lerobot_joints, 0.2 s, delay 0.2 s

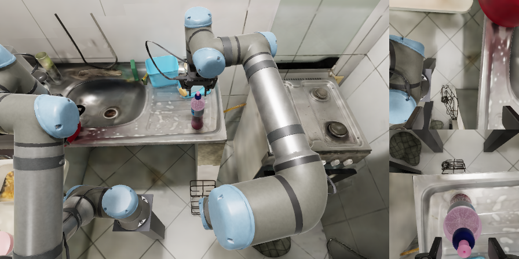R joints 102 -102 91 -81 -91 -168, 369 -40 341, 0 0 -100, 0 100 0, 55. L joints 86 -132 97 -58 -91 -99, 160 369 400, 7 0 -100, 99 8 7, 88. Camera -196 -25 981, 53 0 -85, 0 -100 0
{"right_j1.pos": 101.8, "right_j2.pos": -101.6, "right_j3.pos": 91.0, "right_j4.pos": -80.5, "right_j5.pos": -90.9, "right_j6.pos": -168.5, "right_grip.pos": 63, "left_j1.pos": 85.8, "left_j2.pos": -132.1, "left_j3.pos": 96.7, "left_j4.pos": -57.9, "left_j5.pos": -91.0, "left_j6.pos": -99.1, "left_grip.pos": 100}

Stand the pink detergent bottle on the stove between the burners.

{"right_j1.pos": 101.8, "right_j2.pos": -102.2, "right_j3.pos": 93.7, "right_j4.pos": -82.7, "right_j5.pos": -90.9, "right_j6.pos": -168.5, "right_grip.pos": 16, "left_j1.pos": 85.8, "left_j2.pos": -132.1, "left_j3.pos": 96.7, "left_j4.pos": -57.9, "left_j5.pos": -91.0, "left_j6.pos": -99.1, "left_grip.pos": 100}
